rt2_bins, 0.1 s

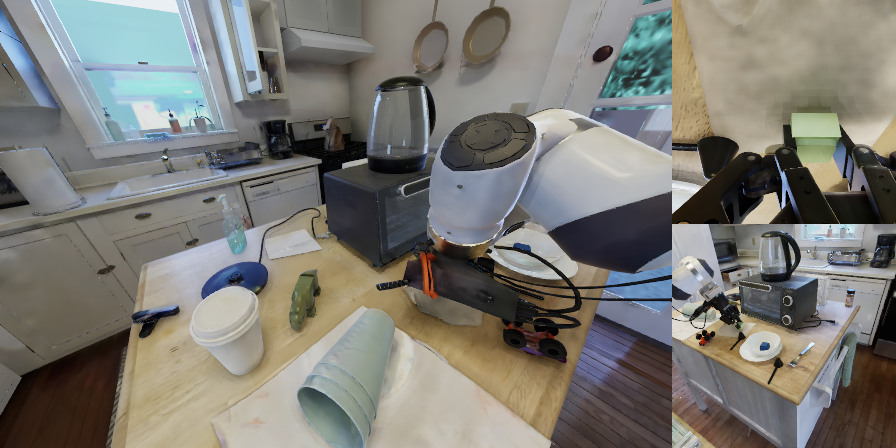R 520 14 25, 19 -49 -85, 94 34 1, 31. Camera 381 411 351, 71 -53 -47, -63 -77 -7

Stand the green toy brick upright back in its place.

0 128 128 128 127 128 128 241
